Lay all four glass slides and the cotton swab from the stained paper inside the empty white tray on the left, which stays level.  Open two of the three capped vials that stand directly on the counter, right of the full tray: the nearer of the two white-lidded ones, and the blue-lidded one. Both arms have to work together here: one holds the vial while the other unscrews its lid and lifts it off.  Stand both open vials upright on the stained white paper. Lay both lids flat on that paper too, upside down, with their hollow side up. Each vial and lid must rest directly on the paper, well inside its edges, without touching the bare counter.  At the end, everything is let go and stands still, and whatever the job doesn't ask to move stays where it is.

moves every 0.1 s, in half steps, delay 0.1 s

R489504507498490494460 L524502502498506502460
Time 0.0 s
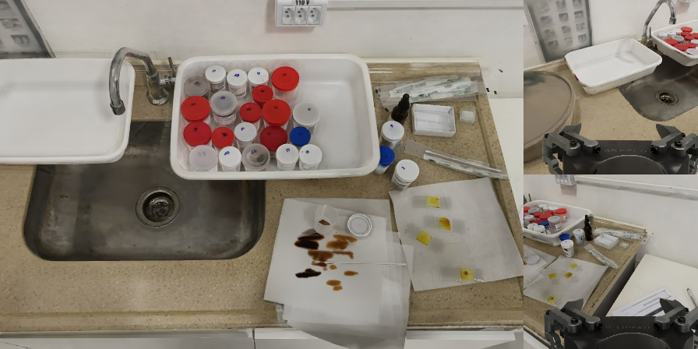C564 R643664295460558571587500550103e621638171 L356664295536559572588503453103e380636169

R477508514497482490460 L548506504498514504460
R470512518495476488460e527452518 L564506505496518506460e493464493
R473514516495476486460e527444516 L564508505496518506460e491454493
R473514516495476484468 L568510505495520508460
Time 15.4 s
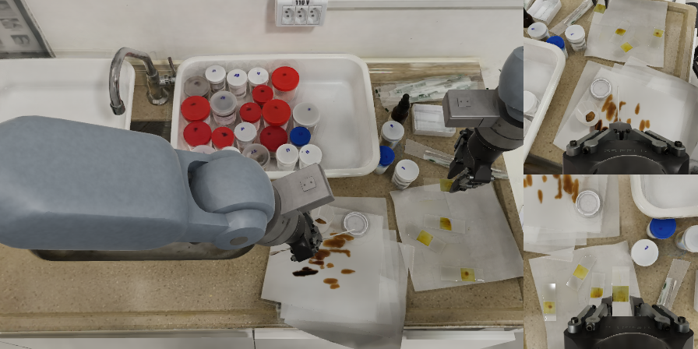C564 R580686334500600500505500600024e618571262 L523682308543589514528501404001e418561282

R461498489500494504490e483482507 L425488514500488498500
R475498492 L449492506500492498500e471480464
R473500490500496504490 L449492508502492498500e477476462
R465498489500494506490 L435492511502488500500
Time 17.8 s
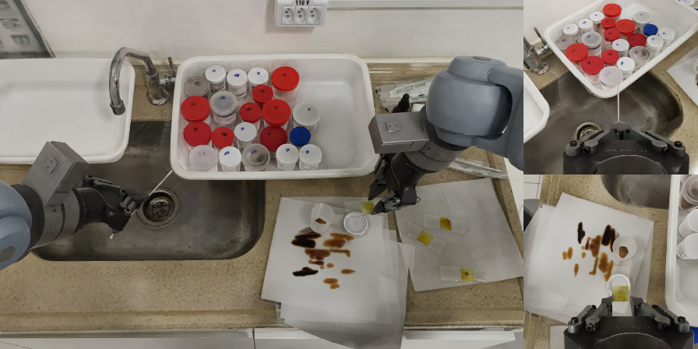C564 R544685324483599496486502599024e608565268 L453675325535582544577502436001e378562233

R459498487498494504490 L424494522502480496500
R473500492 L447496516502486498500e500496476
R473500490500496504490 L448498518502486498500e503492484
R465500487500494506490 L438500523500484498500
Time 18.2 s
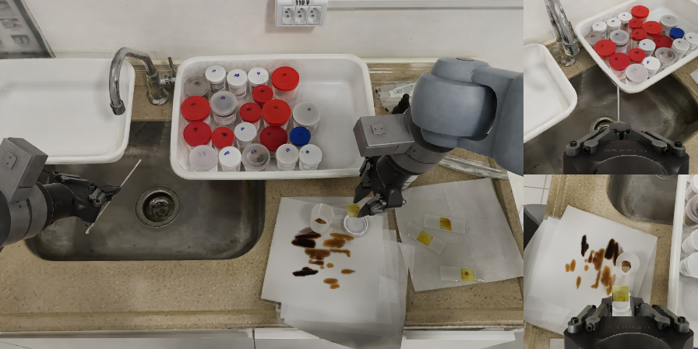C564 R538685322481598495483502599024e606565270 L440674328531581550584501445001e376563226

R459500485500494506490 L425498530500480498500
R473500490 L450498522500486498500
R473500490498496504490 L456502527500488500500
R467500489498494504490 L447506536498486500500
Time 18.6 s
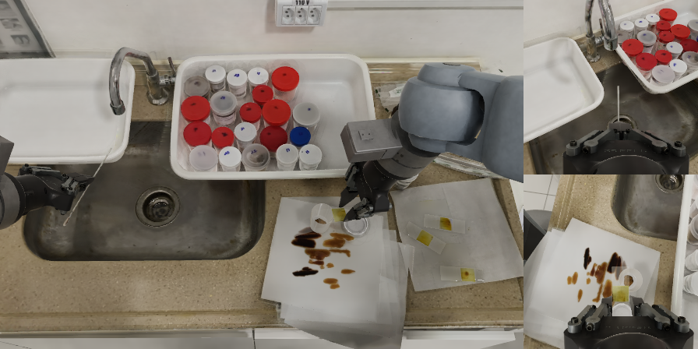C564 R532684320478597494480501598024e606565272 L430674333527581552589500454001e376563225

R461500487500494504490 L434508543498484500500
R473500492 L453506530498490500500e509492519
R473500490498496504490 L457508531496490500500e512488529
R467500489498494506490 L448510542496488502500
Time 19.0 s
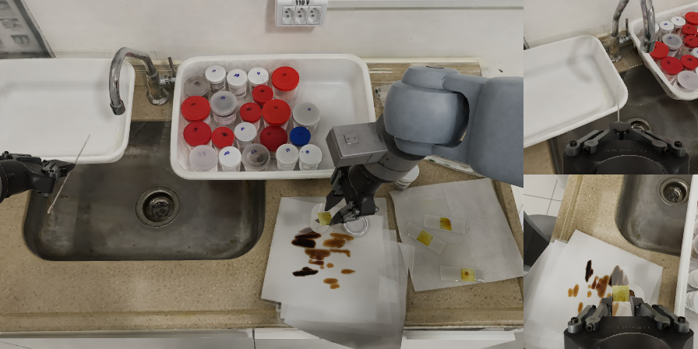C564 R526684318476597493476501597024e604565274 L421675339524581553592499461001e377564228

R461500487500494506490 L438510551496484504500
R475500492 L455506535496490502500
R473500490498496504490 L455506535496490502500
R467500489498496504490 L446510542496486502500e517492543
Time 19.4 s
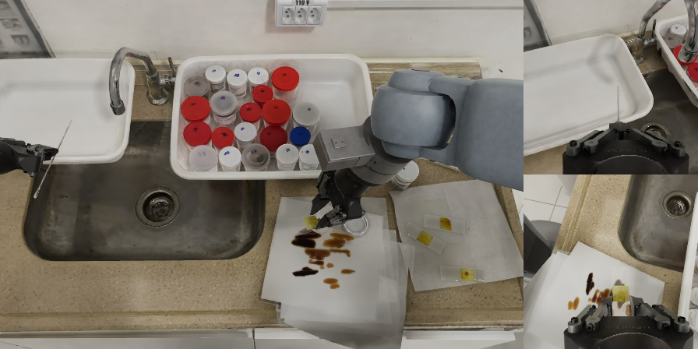C564 R519684316472596491473501596024e602566276 L411676348519583552595498469001e378563236

R461500487500494504490 L438510551496486504500e522490552
R473500492 L455506537498490504500
R473500490498496504490 L453506536498490502500
R467500489498496506490 L448510542496488502500
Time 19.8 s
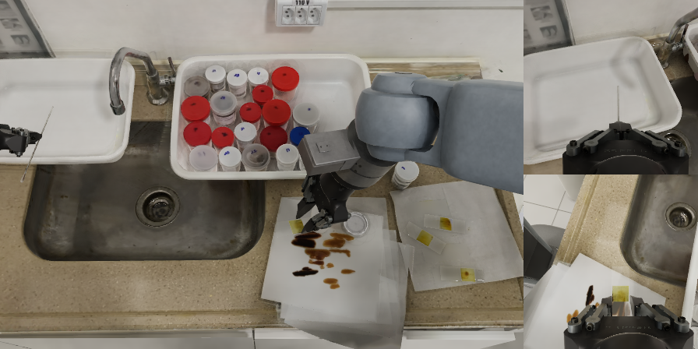C564 R513684314470595490470501595024e600566278 L403678356514585551597498477001e382562243

R461500489500494506490 L436510551494484502500e526498554
R473500492 L455506535496490502500e527490542
R473498490500496504490 L451504536498490504500
R467500487498496504490 L445510542496486502500
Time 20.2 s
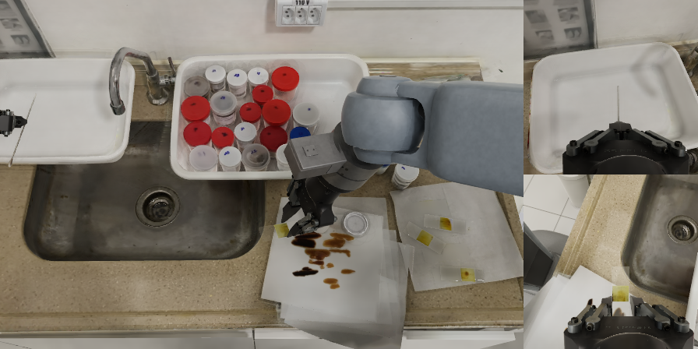C564 R508683313468594489467500594024e598567280 L394679363509586550599498484001e385562251

R459500485498494506490 L436510549496486504500
R471500492 L455504537498490504500
R488500499 L459504531498490502500e527500542
L457508535496490502500e532502549
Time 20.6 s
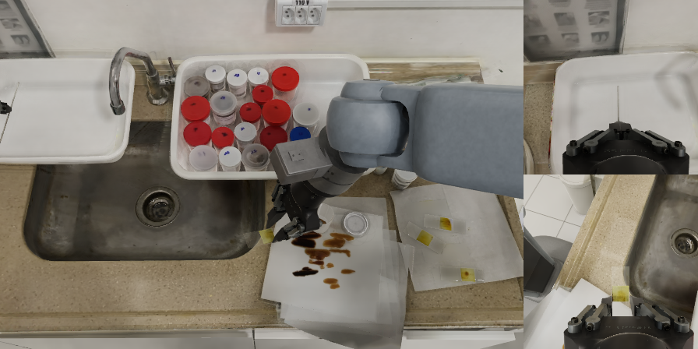C564 R502683311466593487464500593024e596568282 L385680371505587548600499492001e387565259

L447516540496490504500
L447524538496488502500
L462532529498492502500
L472536524500494502500e521524542
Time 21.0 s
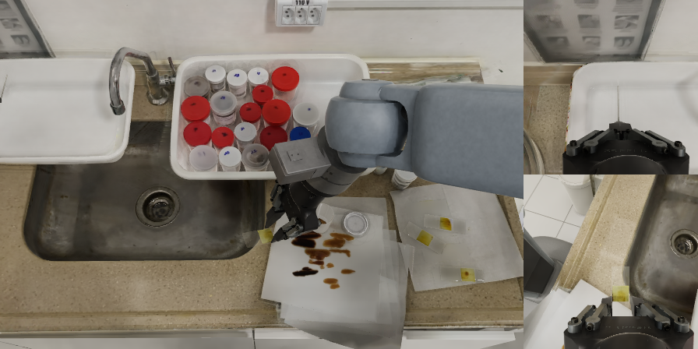C564 R502683311466593487464500593024e595568282 L377684378501589546600499499001e392568268

L487556515e519528542
L489570509
L492570503
L494556506
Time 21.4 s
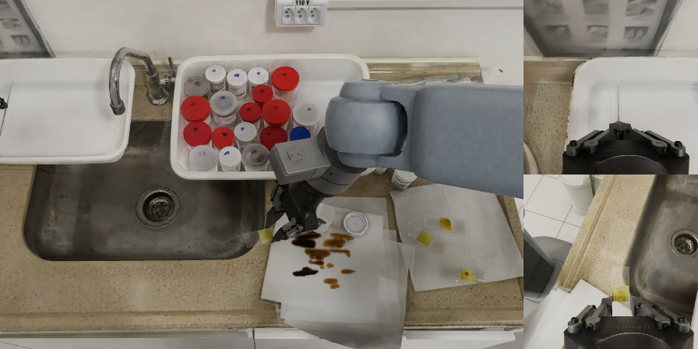C564 R502683311466593487464500593024e595568282 L375695381500589546600500501001e394574275

L493546507
L496536506
L498524506
L498508506500500500522
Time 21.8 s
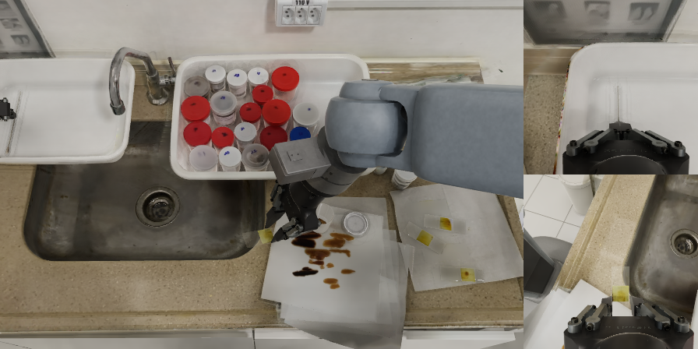C564 R502683311466593487464500593024e595568282 L374704382500589546600500501001e394580279

L498500504500500500522
L496484494500500500517
L497472488500500502505e507472491
L497468488e507470489
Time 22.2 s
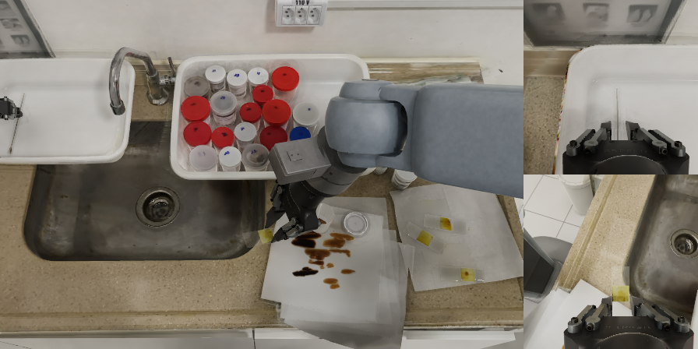C564 R502683311466593487464500593024e595568282 L374702382500589546600500501021e395579279

L501478488
L501484488
L497488490
L495490490
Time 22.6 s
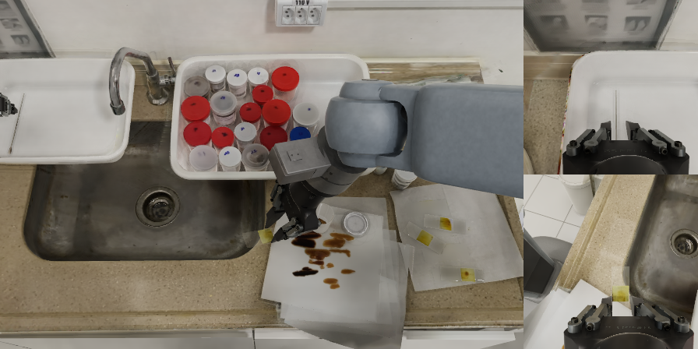C564 R502683311466593487464500593024e595568282 L375697381500589546600500501022e395574276

L495490490
L495492490
L495492492e510488501
L493494491e512490503
